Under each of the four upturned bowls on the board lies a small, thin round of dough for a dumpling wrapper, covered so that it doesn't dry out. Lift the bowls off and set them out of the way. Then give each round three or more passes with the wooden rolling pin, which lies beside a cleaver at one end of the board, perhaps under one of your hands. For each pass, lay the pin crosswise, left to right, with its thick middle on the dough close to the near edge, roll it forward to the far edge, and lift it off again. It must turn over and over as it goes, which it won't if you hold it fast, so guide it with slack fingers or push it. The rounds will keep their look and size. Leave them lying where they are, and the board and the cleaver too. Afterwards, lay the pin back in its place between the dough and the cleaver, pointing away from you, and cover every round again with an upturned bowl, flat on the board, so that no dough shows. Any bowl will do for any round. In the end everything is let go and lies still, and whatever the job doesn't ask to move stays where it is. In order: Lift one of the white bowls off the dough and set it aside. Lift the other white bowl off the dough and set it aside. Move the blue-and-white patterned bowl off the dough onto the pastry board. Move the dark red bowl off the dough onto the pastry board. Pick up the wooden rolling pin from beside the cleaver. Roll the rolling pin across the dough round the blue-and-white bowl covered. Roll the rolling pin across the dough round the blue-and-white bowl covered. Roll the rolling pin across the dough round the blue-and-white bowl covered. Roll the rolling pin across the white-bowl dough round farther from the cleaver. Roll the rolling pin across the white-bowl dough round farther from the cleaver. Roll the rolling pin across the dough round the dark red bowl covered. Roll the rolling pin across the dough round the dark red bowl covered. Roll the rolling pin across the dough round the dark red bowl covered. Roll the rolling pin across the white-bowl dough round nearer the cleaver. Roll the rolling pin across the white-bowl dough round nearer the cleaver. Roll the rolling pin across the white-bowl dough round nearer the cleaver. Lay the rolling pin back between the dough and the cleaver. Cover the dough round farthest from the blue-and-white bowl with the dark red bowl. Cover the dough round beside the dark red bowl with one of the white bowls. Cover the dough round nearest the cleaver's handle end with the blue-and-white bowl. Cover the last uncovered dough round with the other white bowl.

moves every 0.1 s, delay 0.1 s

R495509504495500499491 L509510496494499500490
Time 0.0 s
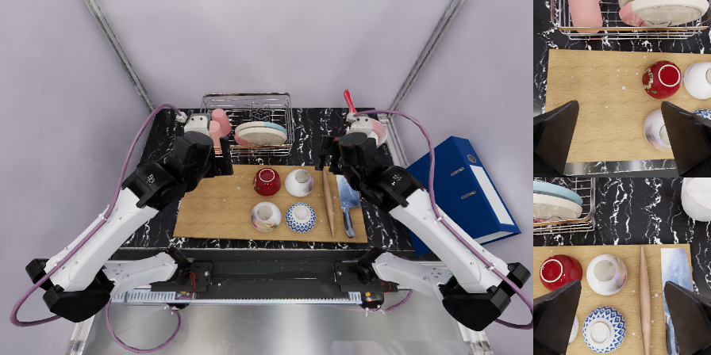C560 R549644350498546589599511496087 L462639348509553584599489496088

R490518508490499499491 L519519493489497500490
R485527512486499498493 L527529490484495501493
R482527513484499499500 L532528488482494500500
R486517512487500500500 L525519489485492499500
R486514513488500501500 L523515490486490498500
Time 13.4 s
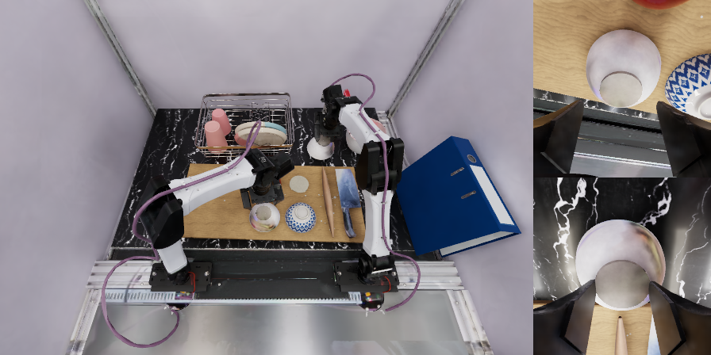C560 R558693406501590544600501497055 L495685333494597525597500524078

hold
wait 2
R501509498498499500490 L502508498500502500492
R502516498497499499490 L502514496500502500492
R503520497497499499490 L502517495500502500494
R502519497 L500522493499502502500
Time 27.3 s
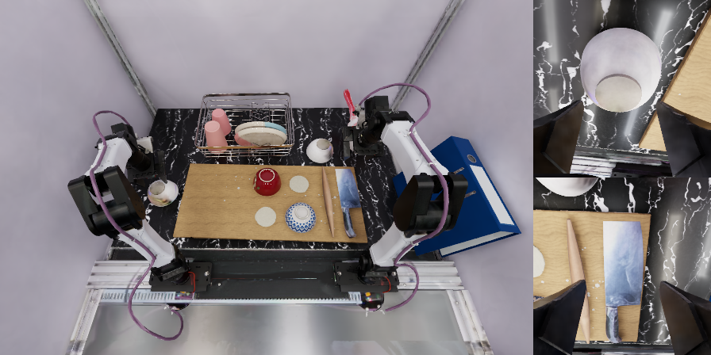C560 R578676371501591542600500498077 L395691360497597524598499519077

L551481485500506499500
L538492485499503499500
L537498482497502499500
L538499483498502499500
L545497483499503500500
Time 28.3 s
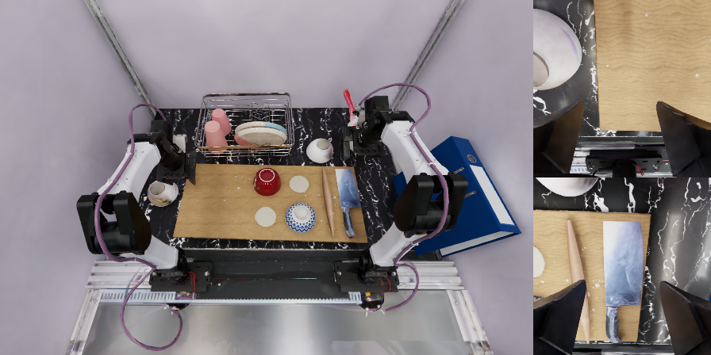C560 R578676371501591542600500498077 L427684355503596526600497501077

L533496487500502501500
L533497487500501501500
L539497484500502501500
L533497486
L531497487501501501500
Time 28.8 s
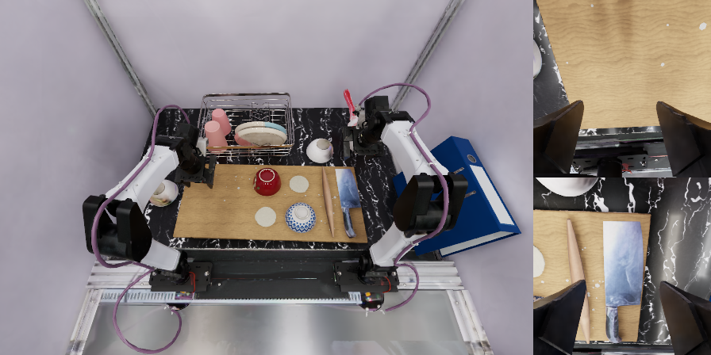C560 R578676371501591542600500498077 L443684351505596526600497491077

L531497487501500501500
L537497486501501501500
L532497488
L531497490501501501500
L532497492501501501500
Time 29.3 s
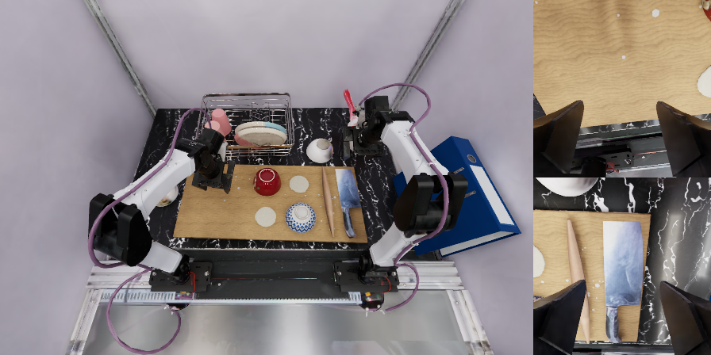C560 R578676371501591542600500498077 L457684347508596526599496484077

L539497492502502502500
L533497495
L534495498502501501500
L535493499503501500500
L542492498503502500500
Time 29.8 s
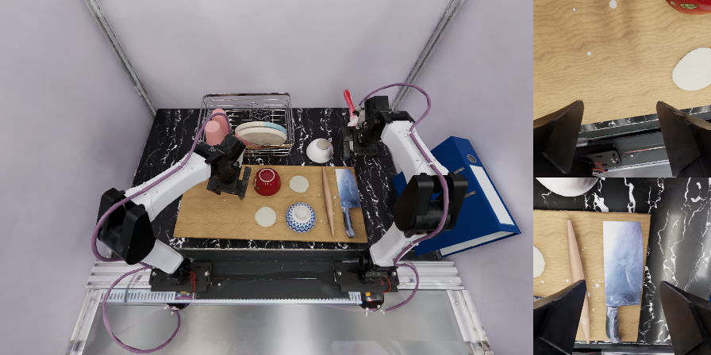C560 R578676371501591542600500498077 L470685343509596525597497477077

L535494497503502500500
L535494497503501501500
L535494498503501501500
L543493498503502501500
L534494496502502501500
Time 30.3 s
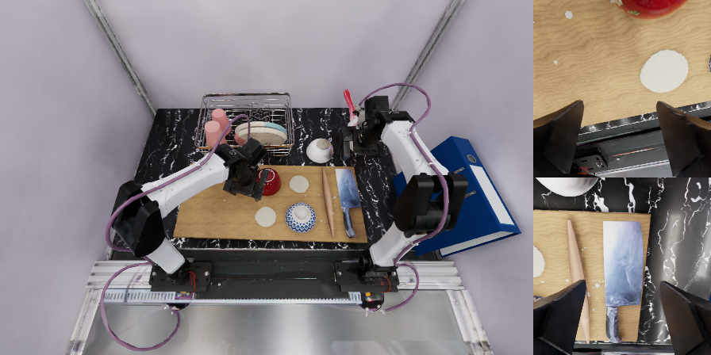C560 R578676371501591542600500498077 L485684341511596527596497471077

L533495495502502501500
L532495494502502502500
L541494494503503502500
L534495494502503501500
L532496493502502501500
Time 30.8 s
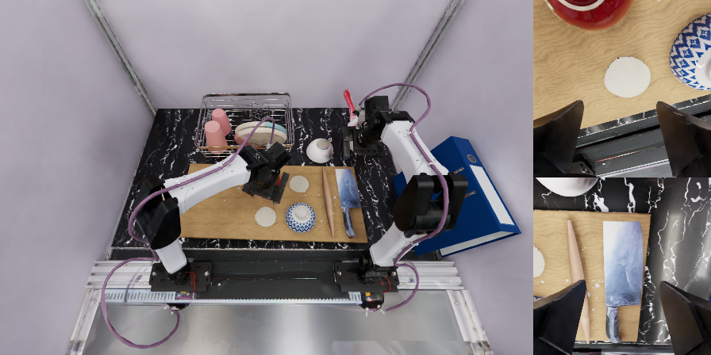C560 R578676371501591542600500498077 L500684338514595527593497463077

L531496494502502502500
L540494494502503502500
L533495494502503502500
L532497492502503502500
L527498493501501502500
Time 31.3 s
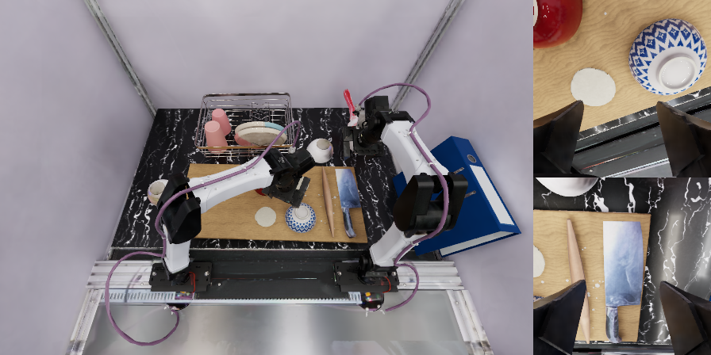C560 R578676371501591542600500498077 L515684335516595527590497456077

L530496494502501502500
L528498493502501502500
L519498493502501503500
L513500495502500503500
L509501498502500503500
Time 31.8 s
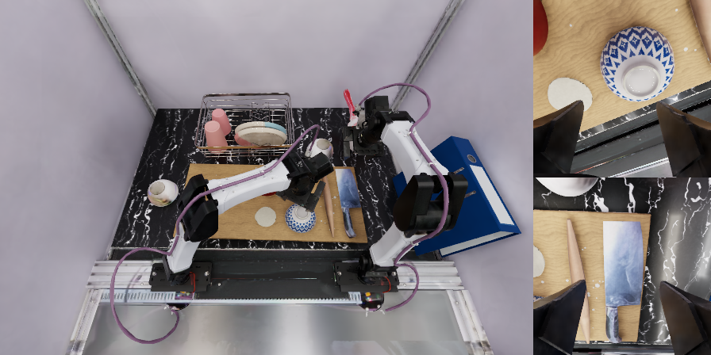C560 R578676371501591542600500498077 L526684333518595526588497452077

L508503498
L508503498502500502500
L508503497
L509501498502500501500
L510500499
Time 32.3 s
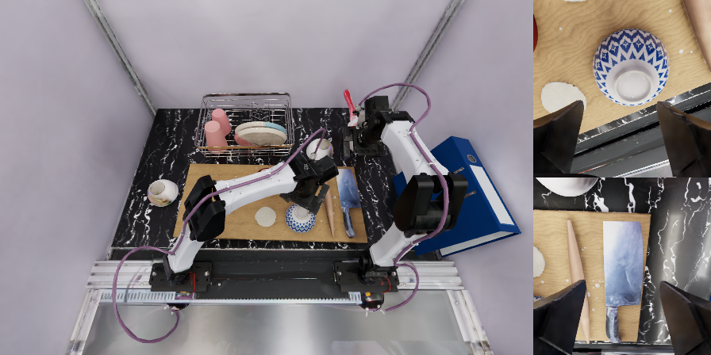C560 R578676371501591542600500498077 L529687332517595526587498450077

L510500500
L507499500
L505498500
L503496500
L503496500
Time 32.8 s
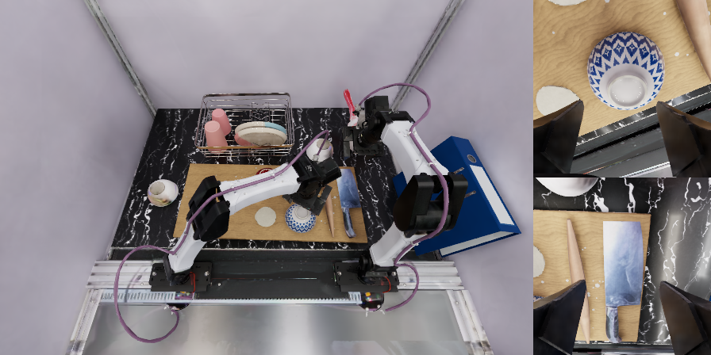C560 R578676371501591542600500498077 L531688332517595526586498450077

L503496500
L503496500
L502496500
hold
L498501500
L497502500
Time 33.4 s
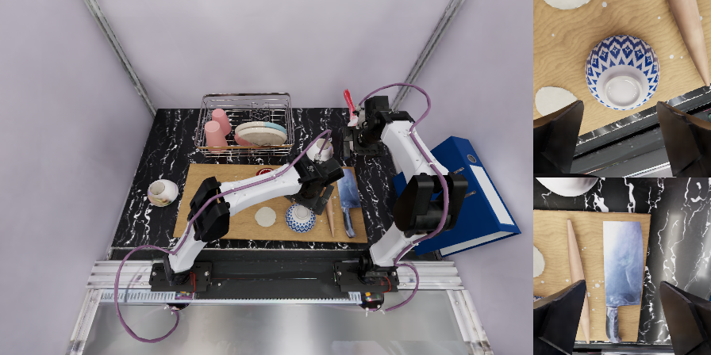C560 R578676371501591542600500498077 L532687332517595528587499451077

L498501500
hold
hold
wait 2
L502507498500501500485
L503513496500501500485
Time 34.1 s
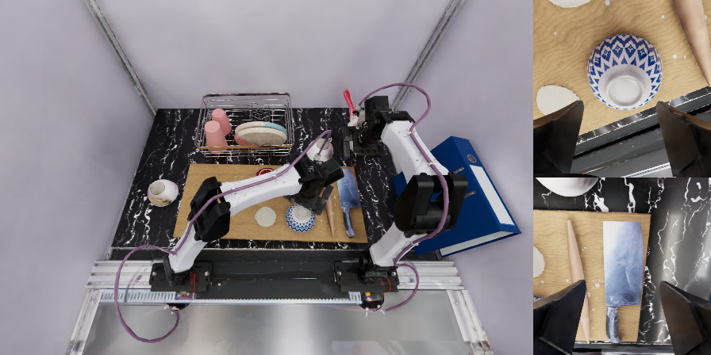C560 R578676371501591542600500498077 L532687332516595528587500451076

L503515495500501500489
L503519495
L502519497
L503518499
L502515500
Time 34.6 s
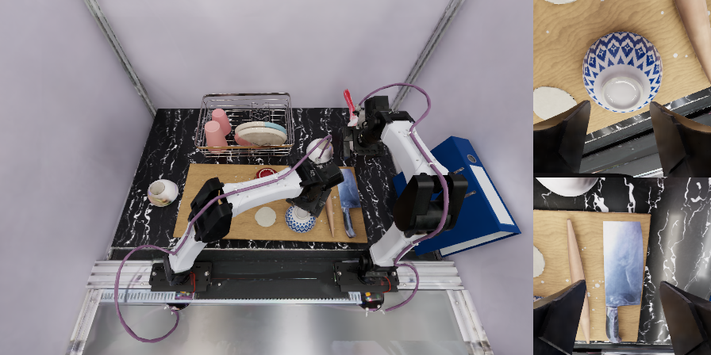C560 R578676371501591542600500498077 L532690330516595527587500450063

L502515500
L502516499
L501517499
L501514499
L501511499
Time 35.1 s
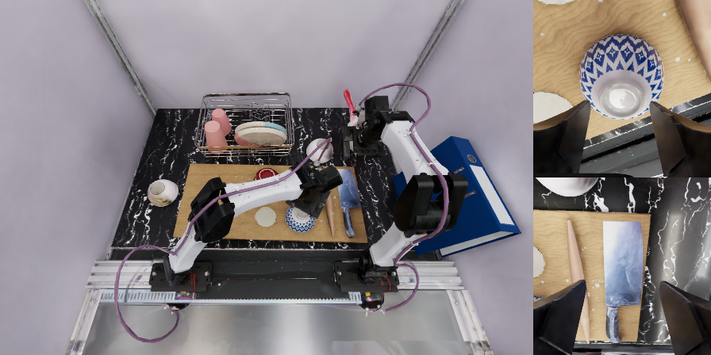C560 R578676371501591542600500498077 L532694330516595528587500450063

L501509499
L501508499
L500507499
L501503500
hold
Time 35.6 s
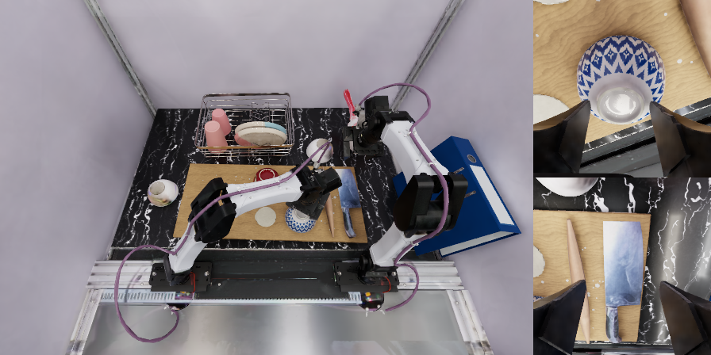C560 R578676371501591542600500498077 L532696330516595528587500450063

hold
hold
hold
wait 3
L499500500500500500471
L499501500500500500471
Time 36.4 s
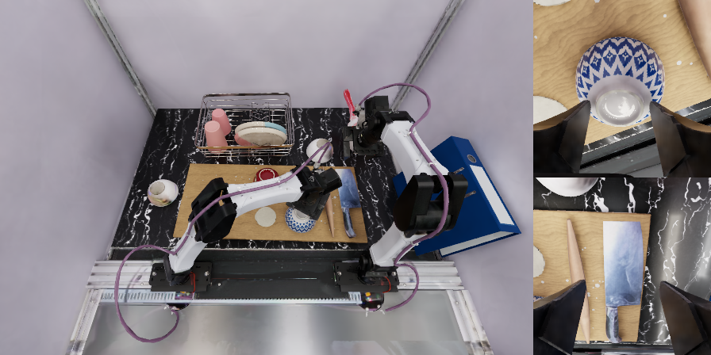C560 R578676371501591542600500498077 L533696330516595528587500450059

L499501500500500500479
L500502500500500500485
L500502500500500500485
L500502500500500500485
L500496500
L500491500
L497476500
L494462500
L480461501
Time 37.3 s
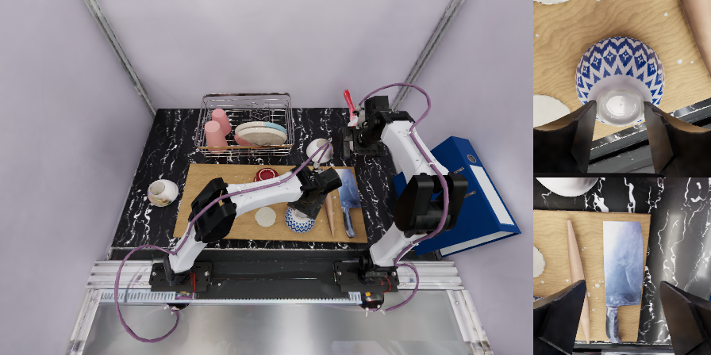C560 R578676371501591542600500498077 L532695330515595527587500450050

L468464503
L455471503
L449471504501501497490
L453470509503501494490
L457473510503502493490
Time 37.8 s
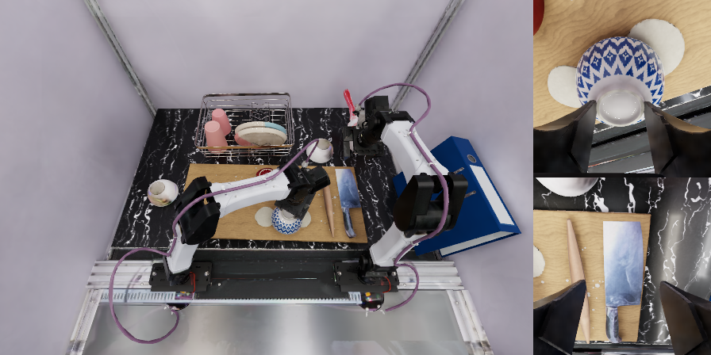C560 R578676371501591542600500498077 L518691328509596526587504451050

L472477508503503493490
L473480507502503493490
L471483506502504492490
L461484505501503493490
L470482505501503493490
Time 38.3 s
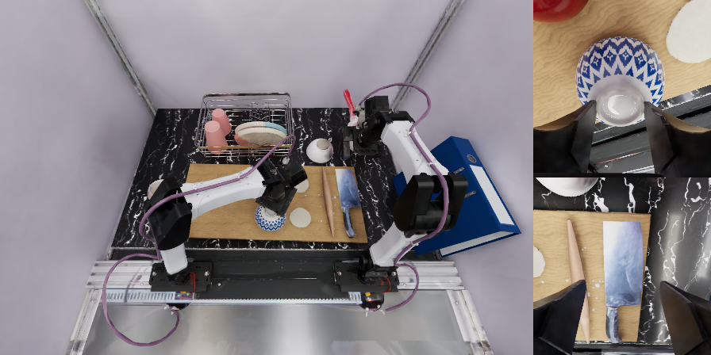C560 R578676371501591542600500498077 L503689330510596526588504452050

L472480506502503493490
L472483505502504493490
L461488502501504494490
L469487503501504494490
L470486504502504494490
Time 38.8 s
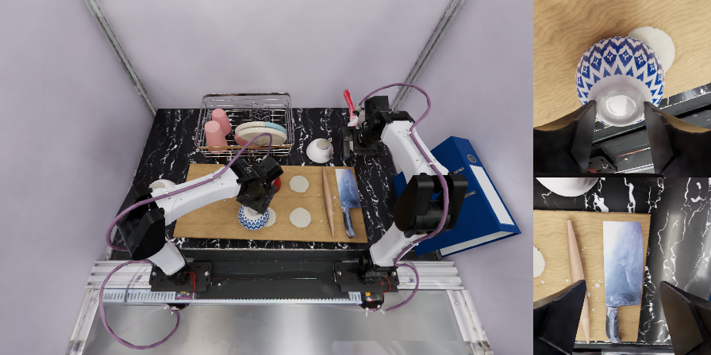C560 R578676371501591542600500498077 L488688331510596526588503453050

L471486504502505494490
L462489502501505494490
L470489502502504495490
L470489502502505495490
L469490501502505495490
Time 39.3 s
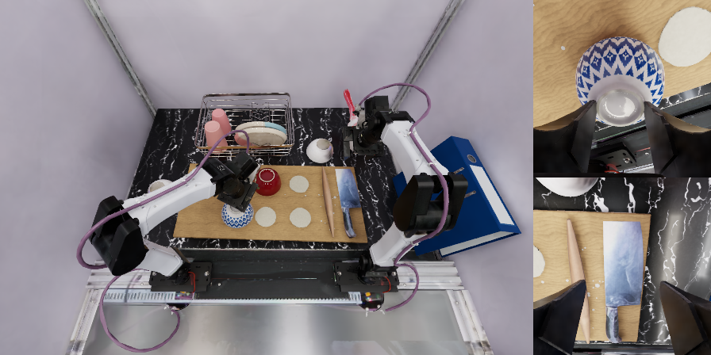C560 R578676371501591542600500498077 L474686332512596527589502454050

L460492501501505496490
L468491502502504496490
L470490501502506496490
L469493498501507496490
L461495497499506496490
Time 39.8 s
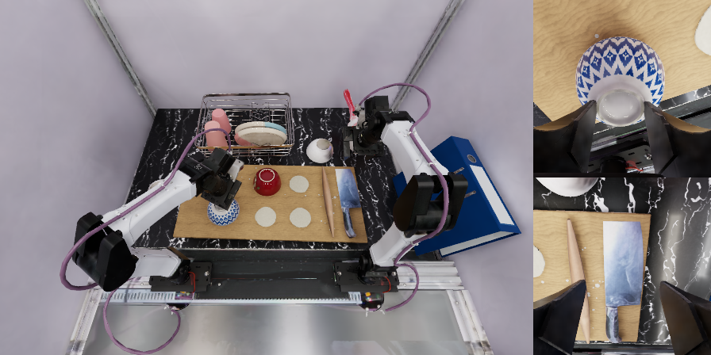C560 R578676371501591542600500498077 L461685334513595528589502454050

L468494498500505497490
L469493497500507497490
L469494496500508496490
L463495495500507496490
L470495496501506496490
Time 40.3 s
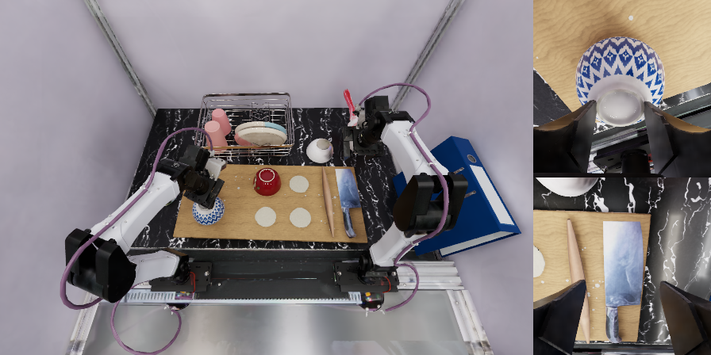C560 R578676371501591542600500498077 L446685335513595527589501455050

L481503495501508496490
L490509495501509496490
L491513496501508495490
L492509501503506495490
L498506506505505495490
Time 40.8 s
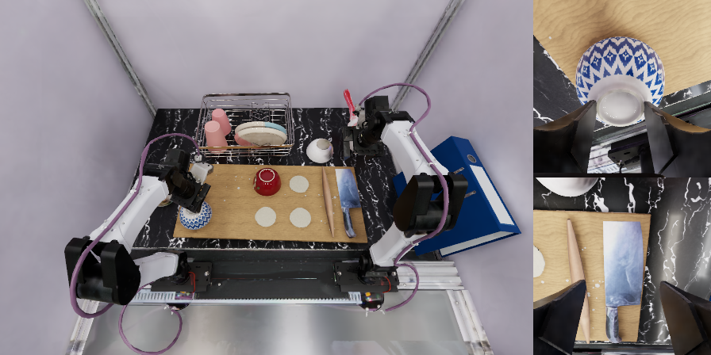C560 R578676371501591542600500498077 L436690332512597523589499454050

L503504508506505495490
L506505507506505495490
L506505506505504495490
L505504506505503495490
L505504506505503495490
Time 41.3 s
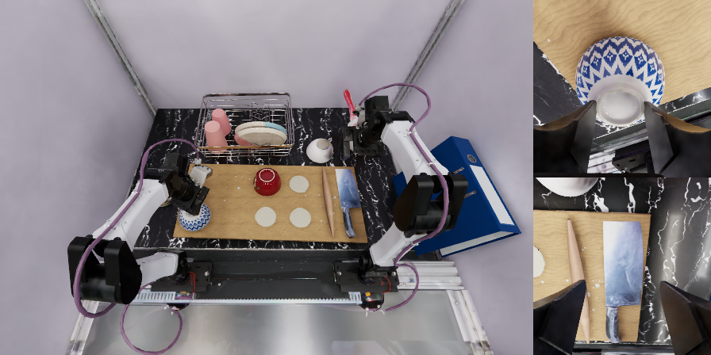C560 R578676371501591542600500498077 L435694332513596524588500452050

L505503506505503495490
L505501506504503495490
L505498506504502495490
L505496506504502495490
L505496505503502495490
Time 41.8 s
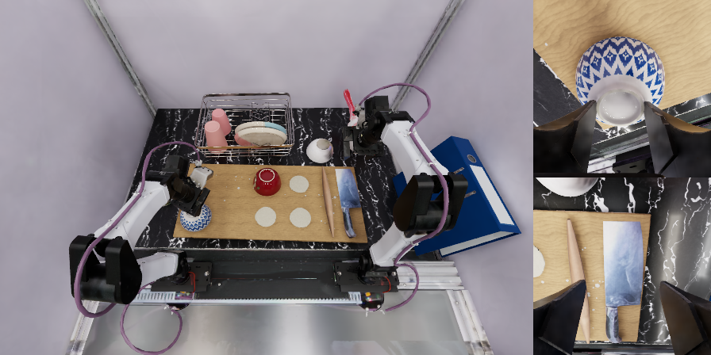C560 R578676371501591542600500498077 L435696333514596525587500452050

L505496504503502496490
L505496504503502496490
L504497504503502496490
L503497503503502497490
L502497502502501498490
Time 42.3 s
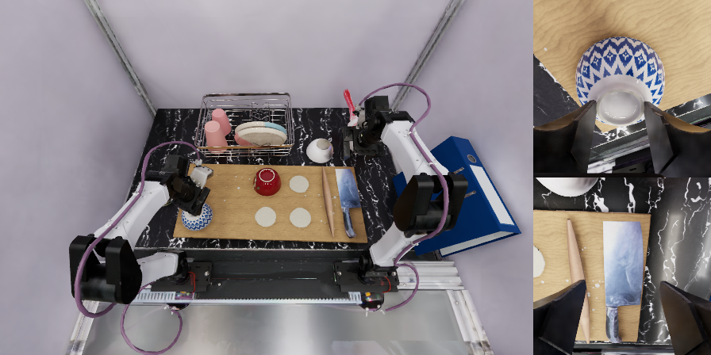C560 R578676371501591542600500498077 L435696333516595526587498451050

L501498501
hold
hold
hold
hold
L500501500500500500529
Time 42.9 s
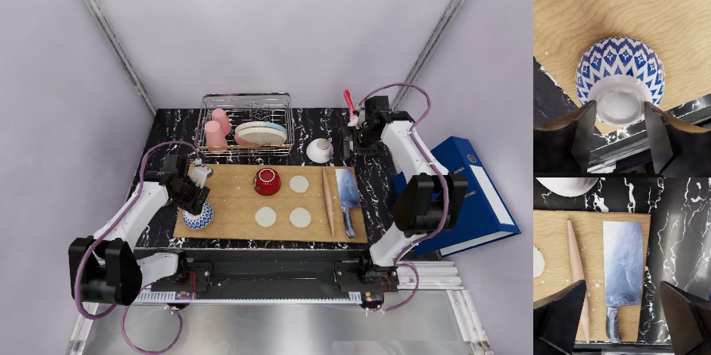C560 R578676371501591542600500498077 L436695334518595527587498450050

L500502500500500500529
L500502500500500500525
L499503498
L499491497
L499479497
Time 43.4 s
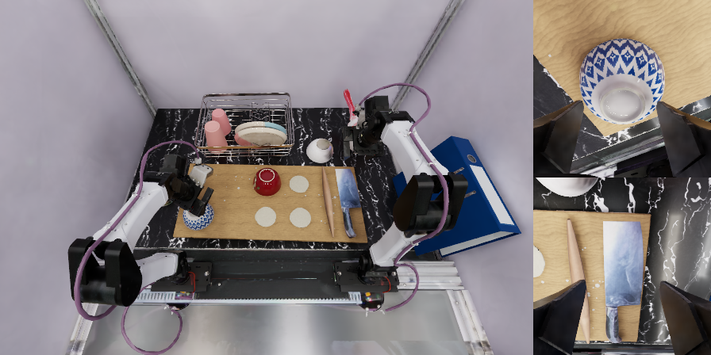C560 R578676371501591542600500498077 L436694335518594528587498450078

L505464499498502501500
L511450505499504501500
L524460510498509501500
L534477510496513502500
L538496508492514503500
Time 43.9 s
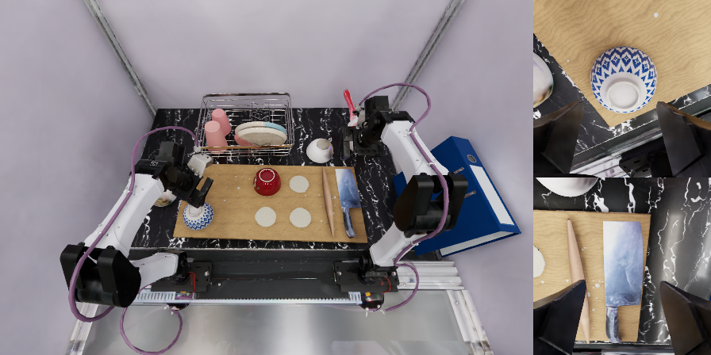C560 R578676371501591542600500498077 L441681339521593531582500443078

L539501511492513504500
L538498517495513504500
L540495521498513503500
L540496521498513504500
L540497521498514504500
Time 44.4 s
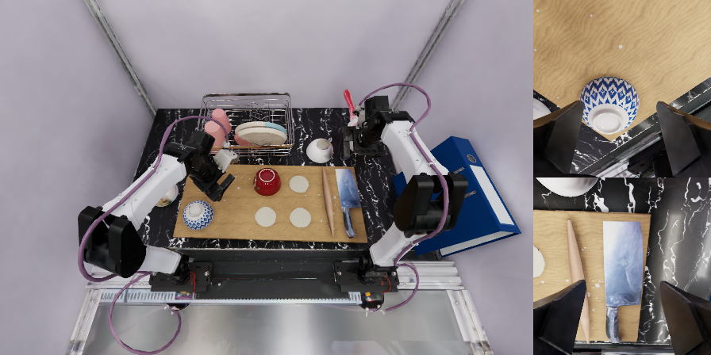C560 R578676371501591542600500498077 L456682344524595521570498428078

L540497522499514504500
L540497521499515504500
L540498520498516505500
L540498519498517505500
L540499518497518505500
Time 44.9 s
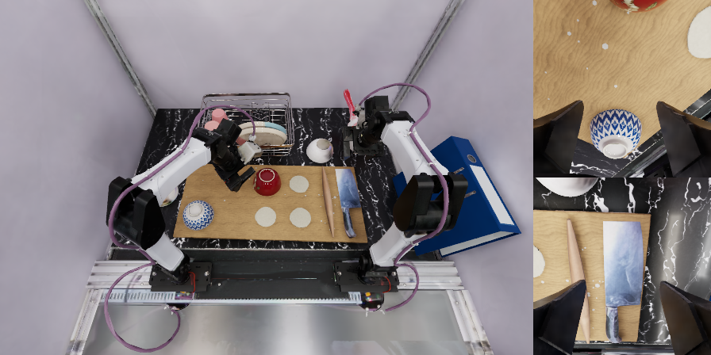C560 R578676371501591542600500498077 L472681354526595516555499417078

L539500516497518505500
L540500515497518505500
L539501512496517504500
L536503509496516504500
L530504505495514504500
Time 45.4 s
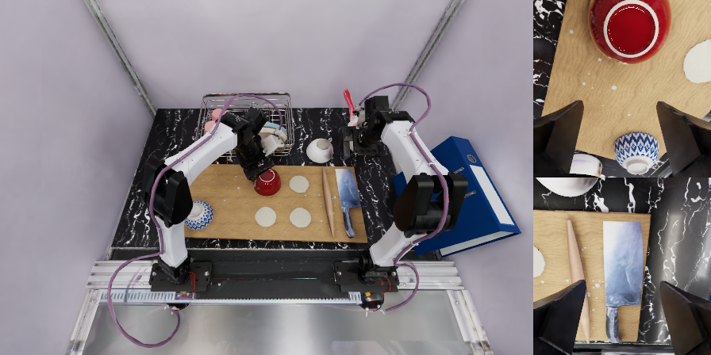C560 R578676371501591542600500498077 L490681364527596511536501407078

L525504502495512504500
L519504499495510504500
L515506496496508504500
L512508494496508504500
L511509494496507503500
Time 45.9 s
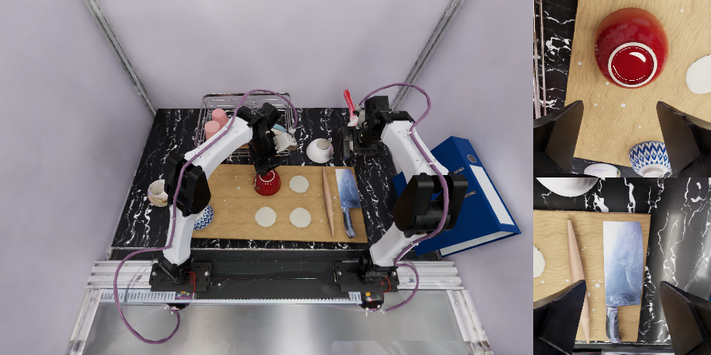C560 R578676371501591542600500498077 L497682367526596507526500403078

L511509496496507503500
L510510496496506503500
L510509496496506503500
L511509495496506503500
L509507493497505502500
